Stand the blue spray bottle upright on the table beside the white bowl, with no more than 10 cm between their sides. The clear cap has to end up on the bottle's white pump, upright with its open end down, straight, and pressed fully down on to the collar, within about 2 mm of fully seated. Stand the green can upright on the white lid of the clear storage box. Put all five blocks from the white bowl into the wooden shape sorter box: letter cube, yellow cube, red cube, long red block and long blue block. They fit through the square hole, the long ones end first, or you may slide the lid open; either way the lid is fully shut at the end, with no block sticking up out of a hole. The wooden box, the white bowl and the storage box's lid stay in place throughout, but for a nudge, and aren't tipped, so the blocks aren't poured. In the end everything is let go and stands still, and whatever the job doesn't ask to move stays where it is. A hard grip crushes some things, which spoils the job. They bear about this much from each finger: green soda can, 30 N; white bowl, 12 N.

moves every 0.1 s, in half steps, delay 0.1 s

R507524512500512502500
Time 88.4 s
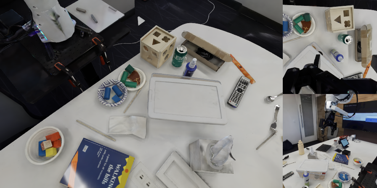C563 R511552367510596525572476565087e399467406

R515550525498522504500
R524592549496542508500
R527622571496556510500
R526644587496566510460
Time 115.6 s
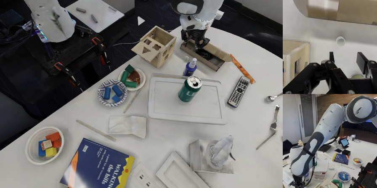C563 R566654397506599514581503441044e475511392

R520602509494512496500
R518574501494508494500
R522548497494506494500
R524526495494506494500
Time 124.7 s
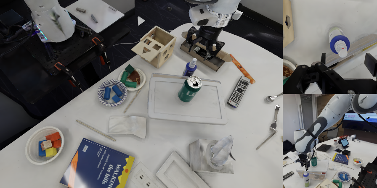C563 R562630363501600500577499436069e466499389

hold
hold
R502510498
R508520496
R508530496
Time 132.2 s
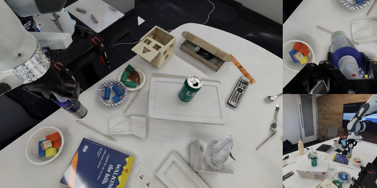C563 R441610298501600502600499496050e409469381

R335548394494470502490
R333550386494470504490
R330554382494470506490
R328556379496470506490
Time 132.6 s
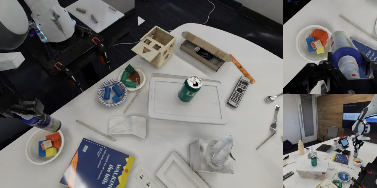C563 R415616286503600502599496510050e411473372

R328560377496468506490
R332564380498468506490
R336568382500468504490
R355572395502468502490
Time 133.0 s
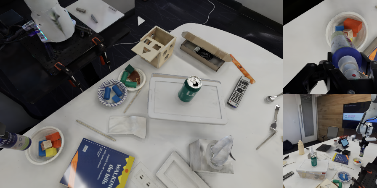C563 R389623272501600500597499525050e411480357

R374574406502470500490
R406576421502478500490
R429576434502486498490e470584418
R456578450502492498490
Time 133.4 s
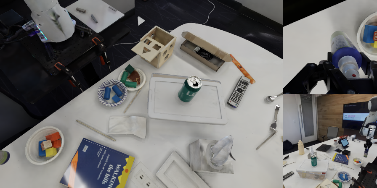C563 R368633261500600500593500537050e407491343

R476580461
R489568471
R497556478
R497544482
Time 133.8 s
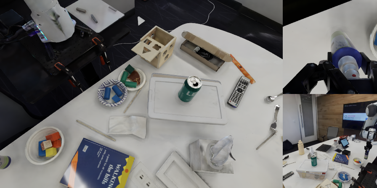C563 R364643258500600502592499539050e405500335

R497538482
R495536482
R495538482
R495530488
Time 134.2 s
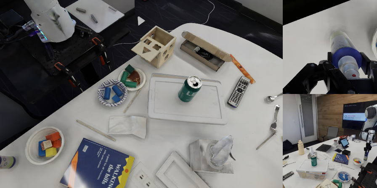C563 R365648257501600503592498540050e405504333

R496520494
R496512494494500500530
R496506492494500500530
R496504492494502500530
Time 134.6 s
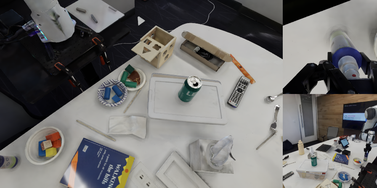C563 R365651258501600503592498540054e405505331

R498504494496502500523
R498504494496500500514
R498504494496500500505
R500476502
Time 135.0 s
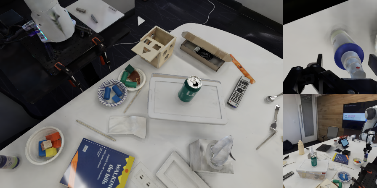C563 R365651257501600502592499539080e404505332

R503446512
R505410514
R505382520
R503382518
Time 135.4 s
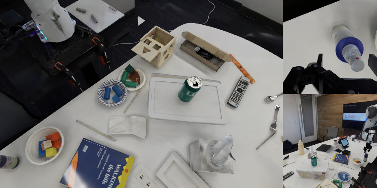C563 R364647255501600499592500539079e404503333

R505394516506502500500
R507430518508502500500
R507464522510504500500
R505486526510504502500
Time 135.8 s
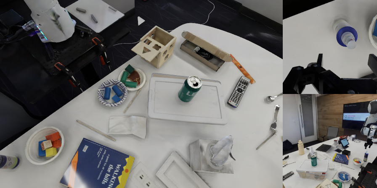C563 R364631253502600496591500541079e404494340

R503496528510504502500
R503498526510504502500
R501496522510504502500
R503494518508502502500
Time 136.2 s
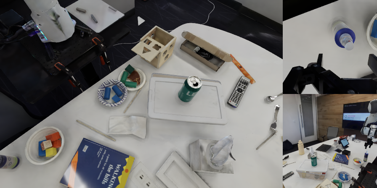C563 R364631254502600497592499540079e404493340

R504494510
R502494506
R500496504
hold
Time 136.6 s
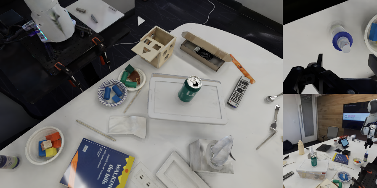C563 R365630256501600501592499539079e405493341

hold
hold
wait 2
R521486513498512500500
R543472528498524500500
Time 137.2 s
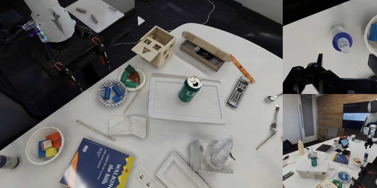C563 R365630257501600501592499539079e405492342

R557476529498548500469
R561486525498568502469
R563502521498580502472
R563518519498586502482
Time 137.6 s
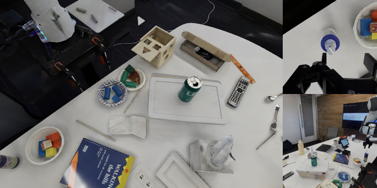C563 R372627261501600502599499516062e409489345

R571530521496590502491
R575538524494592504500
R573544526494592504500
R569550527494592506500
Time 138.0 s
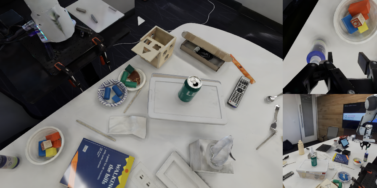C563 R383630265502600503597499477049e415488347

R559556523494592506500
R549560518494592508500
R543580514494586508500
R539600512494578508500
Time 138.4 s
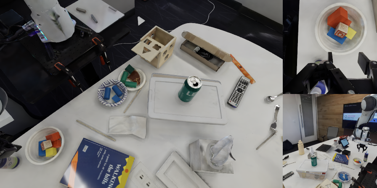C563 R396636271503600503577499436049e423489348

R525606511494562508500
R511606513496548508500
R496578502496530508500
R490548492494518506500
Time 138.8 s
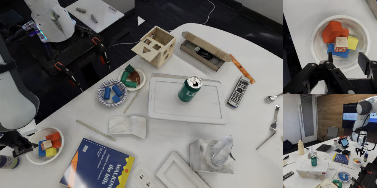C563 R403650277502600502550501414049e430496345

R489526479494510504500
R491514474492508502500
R493512474492506502500
R493512476494506502500
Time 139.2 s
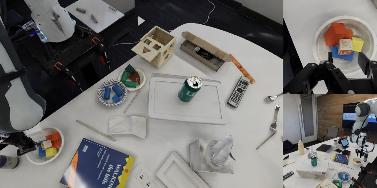C563 R402653278501600502546501411049e432499343

R493514482496504502500
R495512488
R496510494
R498506498
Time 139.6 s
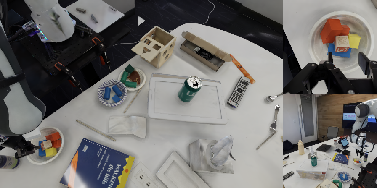C563 R401654275500600500544500410049e432500342

hold
hold
R502496500
R502496502
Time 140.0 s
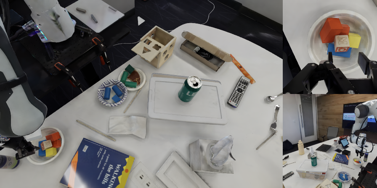C563 R401655275500600500544500410049e432501341

R502496502
R502496502
R502496502
R502496502
R502496502
R500514498
R500532492
R500546492
R496556492
R492556494
R492552494
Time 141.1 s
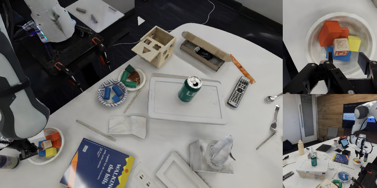C563 R402658275501600500543499410049e432503339

R492548494
R492546492
R494544492
R494544494
